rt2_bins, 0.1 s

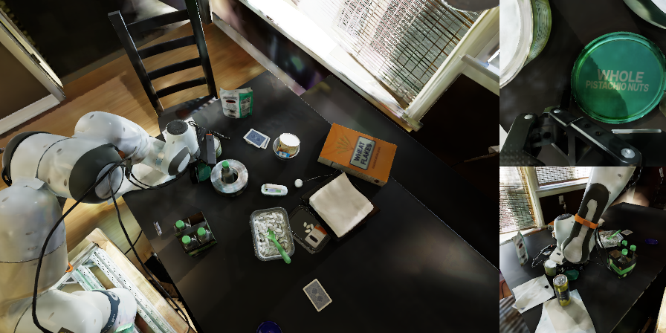R 536 195 1, 0 0 -100, -66 -75 0, 88. Camera 311 -319 1065, 33 30 -89, 65 -76 -1

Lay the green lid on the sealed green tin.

0 128 128 128 128 128 128 1
